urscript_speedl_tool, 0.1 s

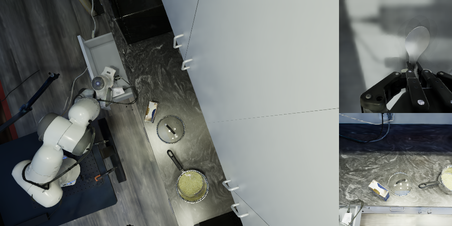R -374 1547 314, 0 97 25, -94 9 -34, 10. Camera 1404, 0 100 6, 100 0 0

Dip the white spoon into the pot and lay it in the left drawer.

speedl(in_tool([-0.002, -0.003, 0.000, 0.00, 0.00, 0.00]), a=5)
rq_move(254)
